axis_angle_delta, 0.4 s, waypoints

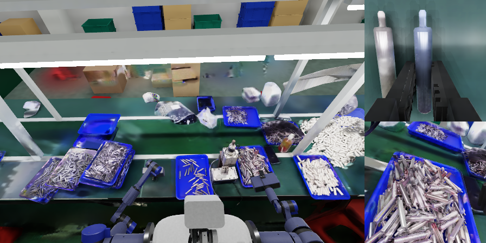R 456 -439 194, 93 -2 -36, 9 -95 28, 82. L 514 282 17, 15 -1 -99, 0 -100 1, 10. Camera -92 42 1310, 67 2 -74, -1 -100 -3

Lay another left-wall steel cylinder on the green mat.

right position: 0.0 0.0 0.0; rotation: -0.51 -0.42 -0.75 0.1
left position: 0.0 0.0 -0.2; rotation: 0.56 0.44 -0.71 0.7; gripper: 2.5
